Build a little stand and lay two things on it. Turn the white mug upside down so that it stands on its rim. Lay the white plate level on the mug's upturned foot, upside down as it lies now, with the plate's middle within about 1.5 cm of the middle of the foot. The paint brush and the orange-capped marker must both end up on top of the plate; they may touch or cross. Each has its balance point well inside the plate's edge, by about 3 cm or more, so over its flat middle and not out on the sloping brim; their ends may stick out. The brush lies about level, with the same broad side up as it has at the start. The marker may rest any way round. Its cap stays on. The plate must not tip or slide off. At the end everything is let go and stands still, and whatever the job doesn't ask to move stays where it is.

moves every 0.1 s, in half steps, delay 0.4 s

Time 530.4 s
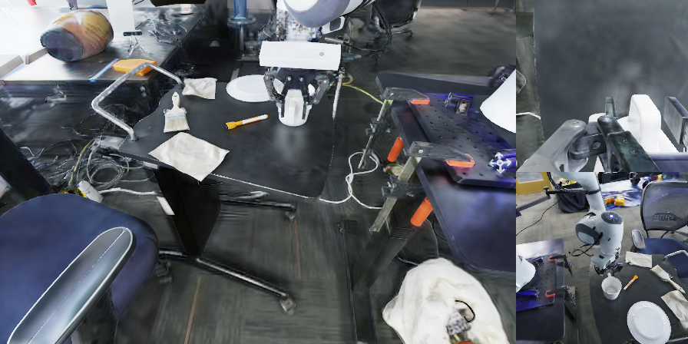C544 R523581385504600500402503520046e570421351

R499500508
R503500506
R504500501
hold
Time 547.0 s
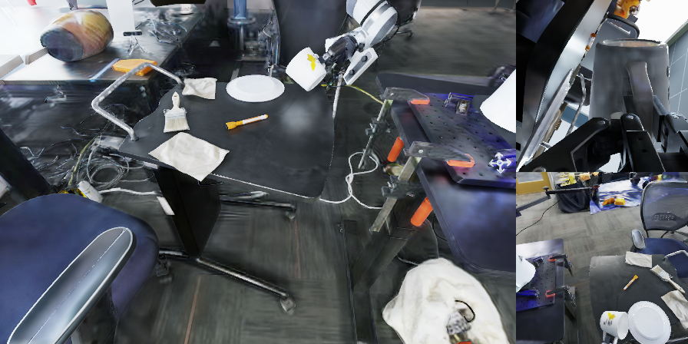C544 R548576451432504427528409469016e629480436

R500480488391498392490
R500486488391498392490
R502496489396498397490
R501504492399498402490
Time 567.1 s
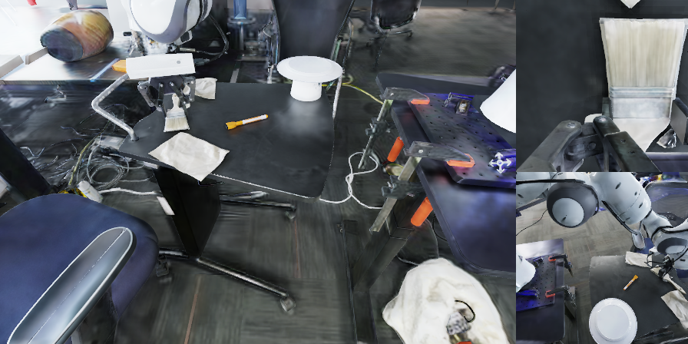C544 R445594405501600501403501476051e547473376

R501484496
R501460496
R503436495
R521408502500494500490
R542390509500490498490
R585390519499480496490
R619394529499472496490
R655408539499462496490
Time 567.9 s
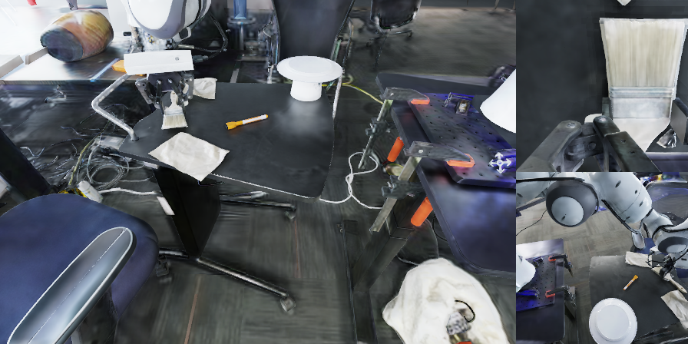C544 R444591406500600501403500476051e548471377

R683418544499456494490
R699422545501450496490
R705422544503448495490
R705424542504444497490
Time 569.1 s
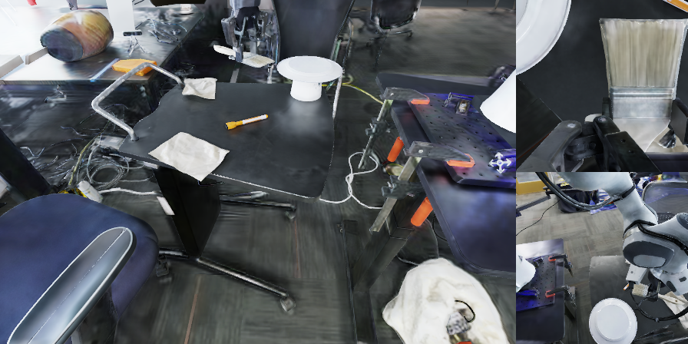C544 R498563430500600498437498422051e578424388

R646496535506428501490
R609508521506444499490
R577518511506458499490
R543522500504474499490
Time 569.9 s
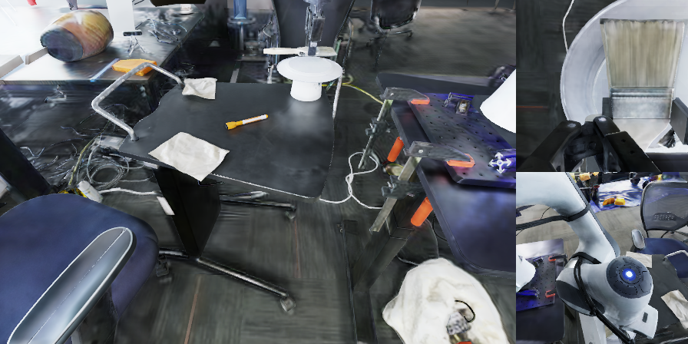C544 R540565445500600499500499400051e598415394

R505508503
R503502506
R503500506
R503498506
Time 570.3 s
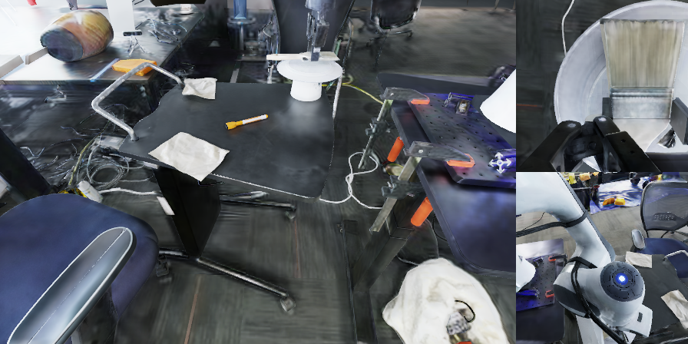C544 R542568444499600499505499400051e598416395

R505498505
R505498505
R505500503
hold
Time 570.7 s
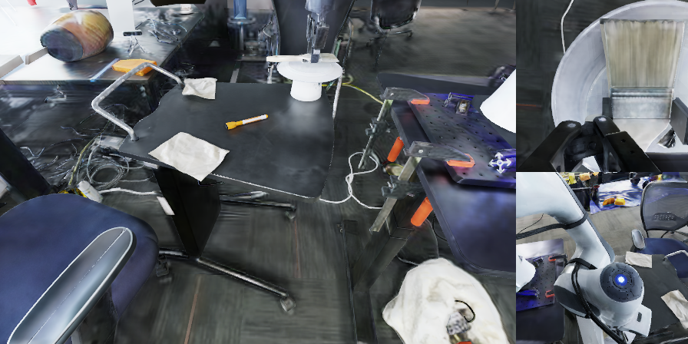C544 R542569444499600499505499400051e598416396

hold
R499500496
R499498496
hold
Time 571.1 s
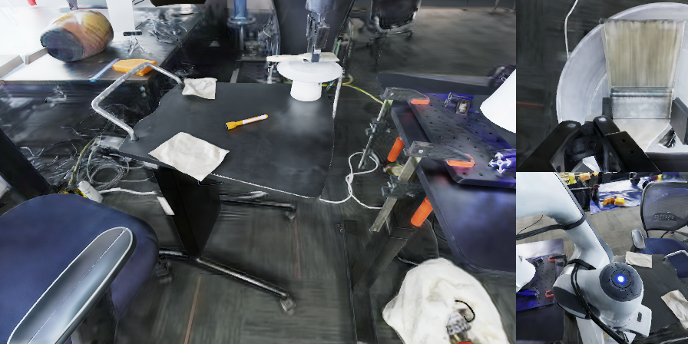C544 R542569445500600500507500400051e598416396

hold
hold
hold
hold
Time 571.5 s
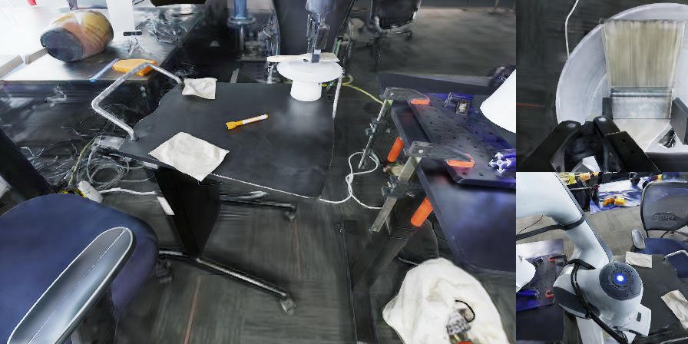C544 R542569444500600500506500400051e598416396

R500500500500500500522
R500502500500500500522
R500500500500500500522
R500500500500500500514
R500492500
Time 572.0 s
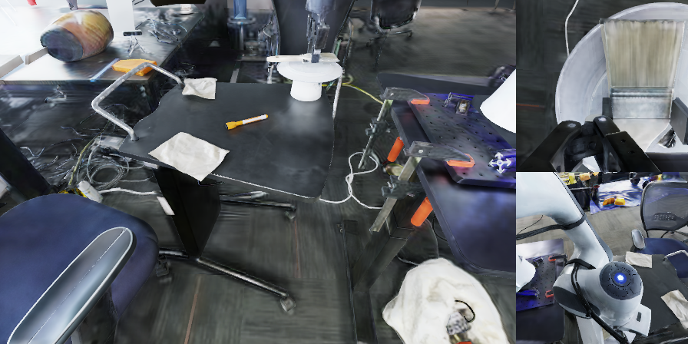C544 R542569444500600500506500400051e598416396

R500484498
R495470493
R489456486500498500500
R469448463498492500500
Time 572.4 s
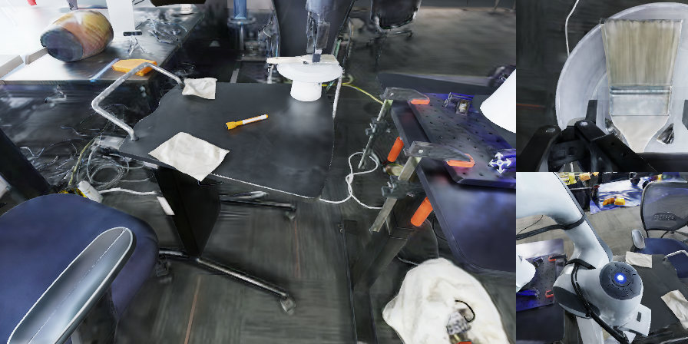C544 R542569444500600500506500400073e598416396

R453446439498488498500
R427454410495480497500
R407466389495476497500
R394482375495474497500
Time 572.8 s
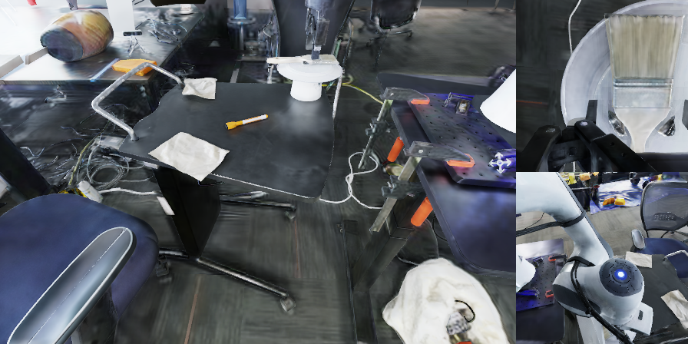C544 R541567445499600502507502400073e598415394

R390494374495472497500
R392514383497472496464
R389532394497472496464
R391562404497474494467
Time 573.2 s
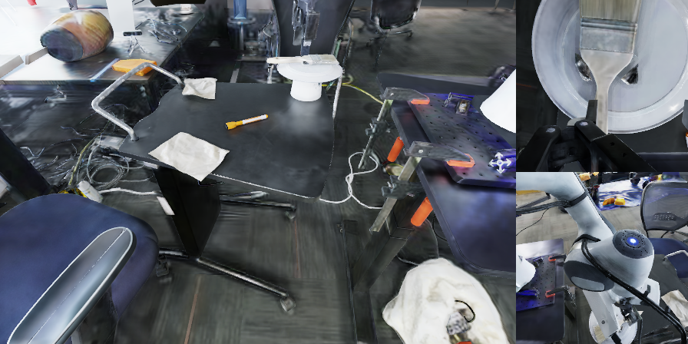C544 R529561433498600502517502401073e597412388

R390586410495476495477
R401596424495480495487
R410596439495482497500
R430578464497488496500
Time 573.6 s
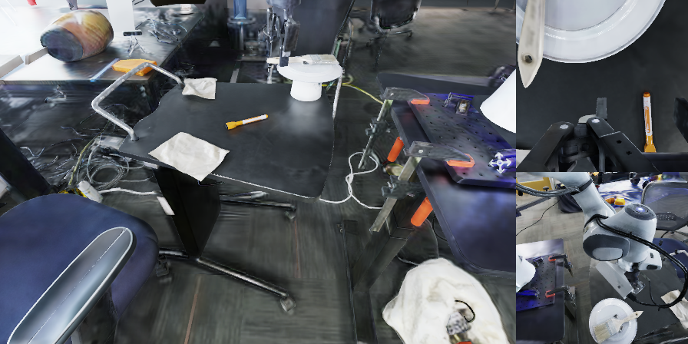C544 R513561414498600503532503405054e590414384

R444558482498492498500
R461536499
R473522507
R482512511
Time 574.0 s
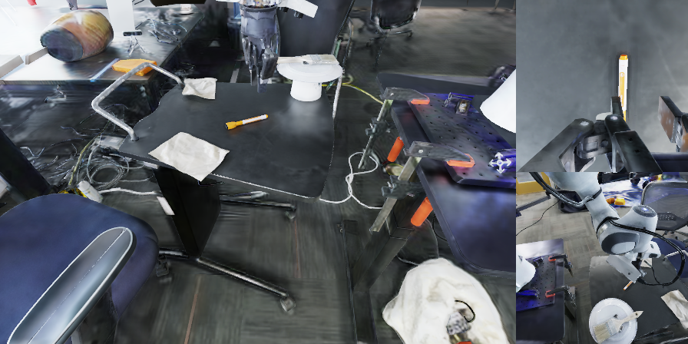C544 R501572400499600501542501409036e579421386

R485510509
R487508506
R487508506
R489508506
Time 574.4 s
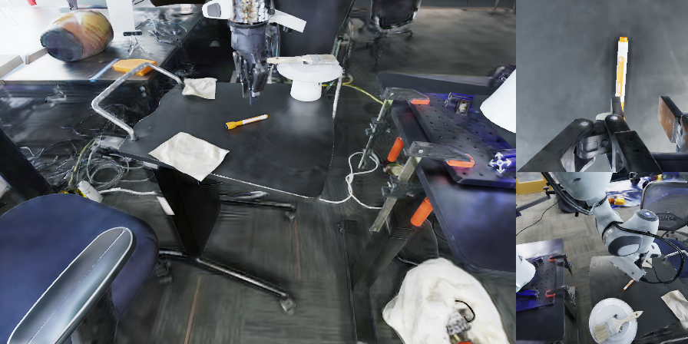C544 R497577397500600500545500411036e574426387

R492508503
R498506502
hold
hold
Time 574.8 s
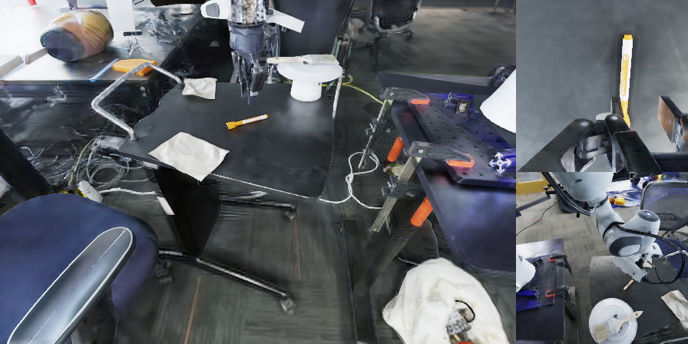C544 R496577398499600500545501411036e574427388

R504496501
R502496500
R502496500
R502496500
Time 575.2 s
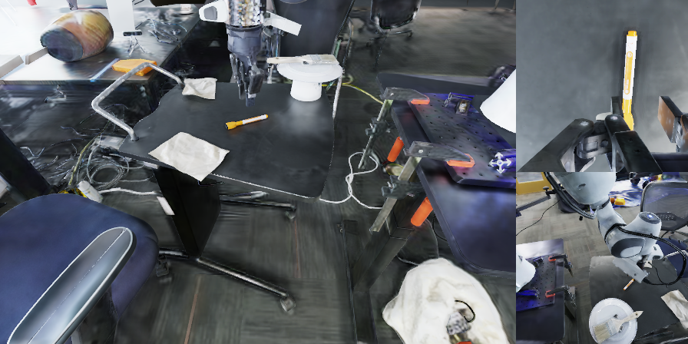C544 R495579398499600500545500410036e573428388

R502496500
R502496500
R502496500
R502496500
R502496500
R502496500
R502496500
R502496500
R502496500
hold
Re498496490
R504500497e498496490
R504500497
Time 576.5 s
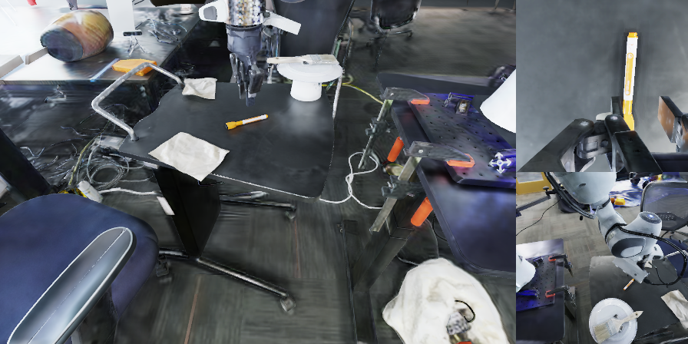C544 R495578399500600500544500410036e573428388

R504508497
R504514497
R502532500500502500500
R500550500500504502500
R496568501498506502500
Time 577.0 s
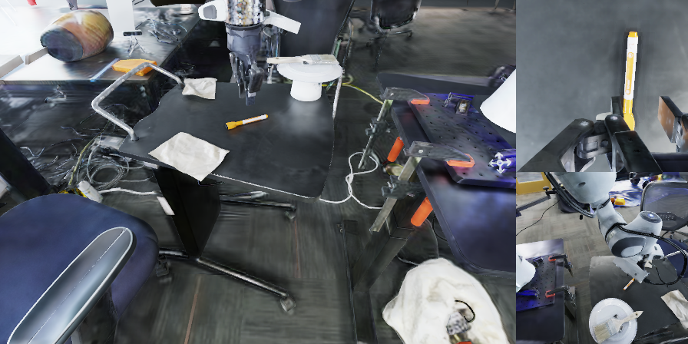C544 R495578399500600500545500410036e573428388

R492584499499506504500
R487582498499506504500
R482574499499506504500
R476556500499506504500
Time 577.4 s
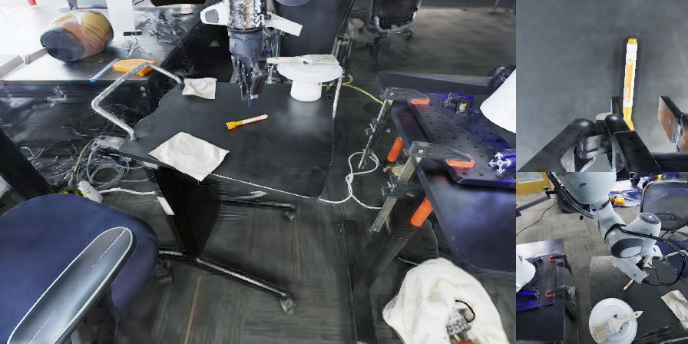C544 R496580399501600501545500411036e572429387

R474540503501506506500
R474530505501506506500
R478524504501504506500
R480522504501504504500
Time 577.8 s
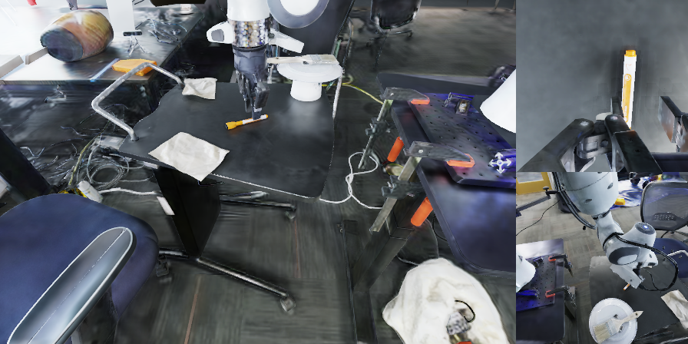C544 R498589398502600500544499410036e568434388

R480520504501504504500
R480520504501504504500
R484520503
R488516502
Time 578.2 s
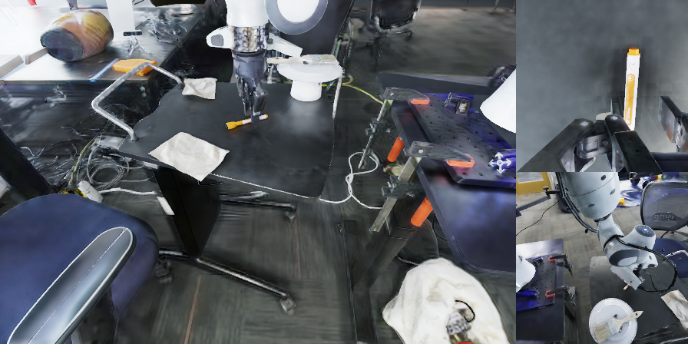C544 R497590399502600500544499410036e567436389

R494510501
R496502501
hold
R500494500
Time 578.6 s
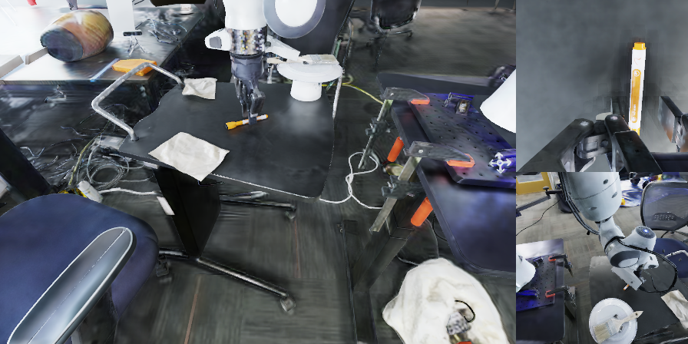C544 R496592399500600500542500409036e566437389

R502494500
R504496499
R504496499
R504496499
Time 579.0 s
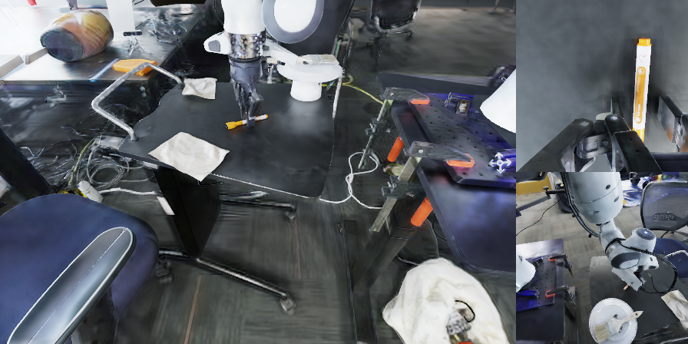C544 R495594399500600500542500409036e565439389

R504496499
R504496499
R504496499
R504496499
R504496499
R504496499
R504496499
R506496499
R506496499
R506498499
R504498499
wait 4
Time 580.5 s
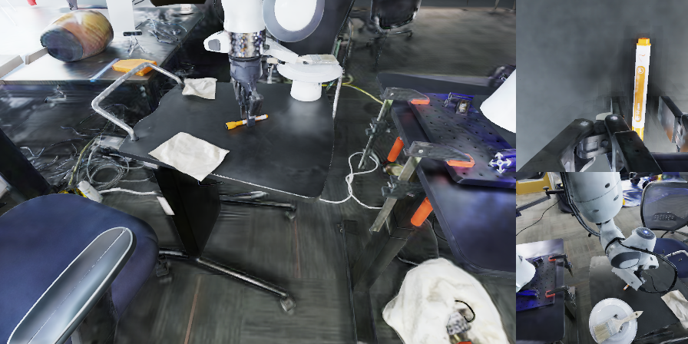C544 R495593399500600500542500409036e565438389

R500502500500500500464
R500502500500500500464
R500502500500500500468
R500500500500500500478
R500500500500500500488
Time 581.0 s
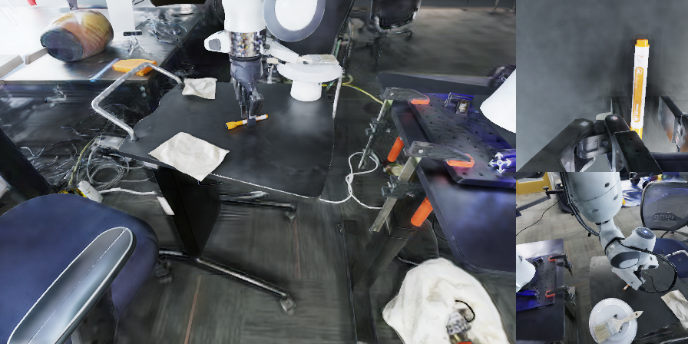C544 R495593399500600500542500409034e565438389

R500500500500500500491
R500500500500500500491
R500500500500500500491
hold
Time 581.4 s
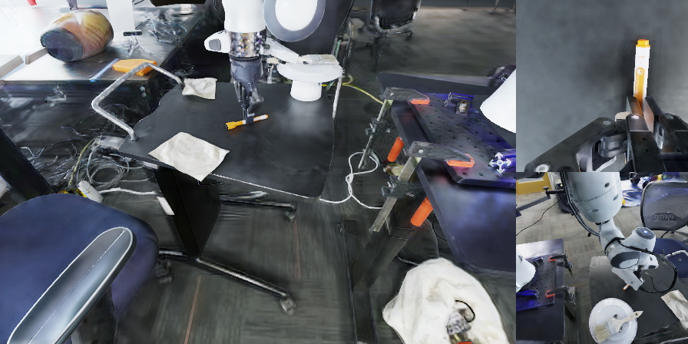C544 R495593399500600500542500409009e565438389

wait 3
R500492500
R500482500
R500454502
R504430501
R518396509500504500491
R533372514498508500491
R565362531496514499491
R591360545496518499491
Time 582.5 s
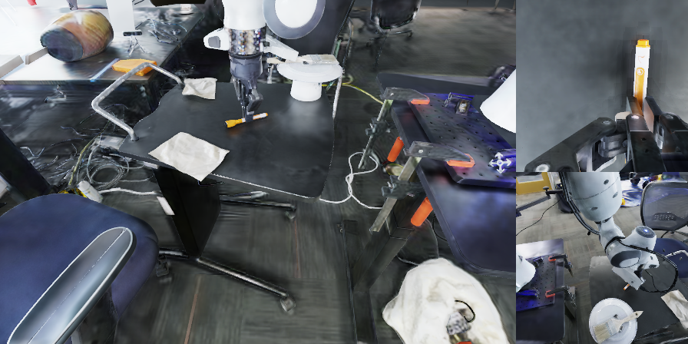C544 R495591399499600501542501409009e567436389

R620382560496522499491
R639402571496524501491
R654436578494526501491
R659462581494528501491
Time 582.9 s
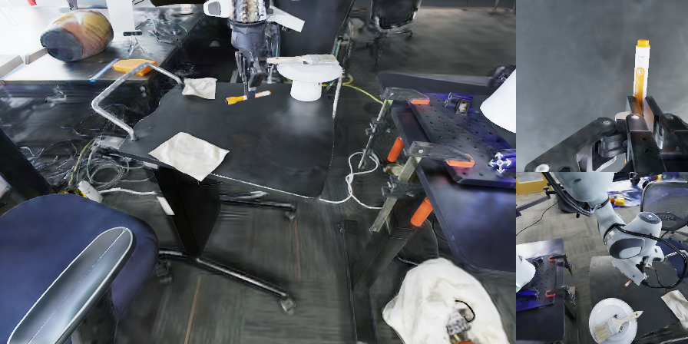C544 R498575404500600503537503407009e575425386

R650484579496528503491
R638498577497526505491
R602516561499520506491
R576528547499514506491
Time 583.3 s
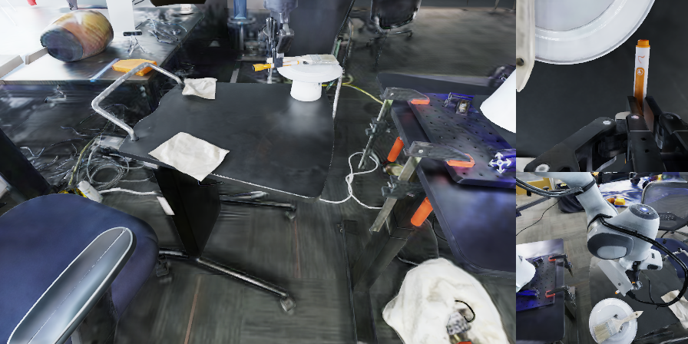C544 R517561416501600502523502403009e591413384

R538536528499508506491
R511542514499502506491
R493538507499498506491
R485536507499496506491
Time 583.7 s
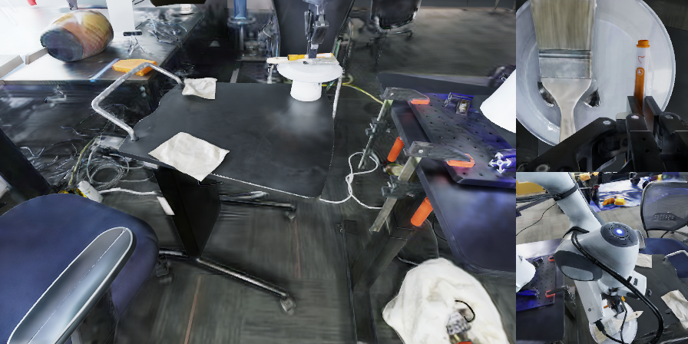C544 R539562428503600501508501400009e599409384

R483528507499496506491
R483522509499496506491
R484516511501496504491
R484514511501496504491
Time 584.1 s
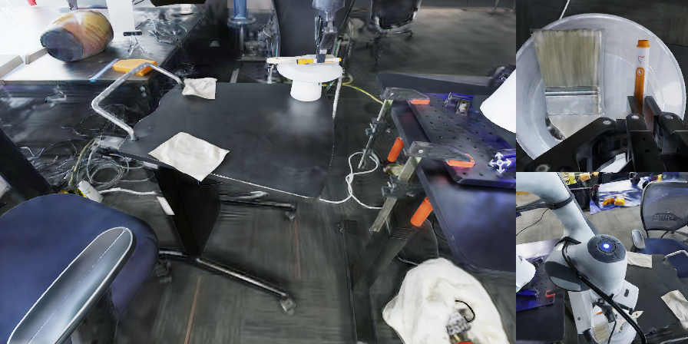C544 R544566430502600501504501400009e599410386

R484512511501494504491
R482512511501496504491
R483510509501496504491
R487508508
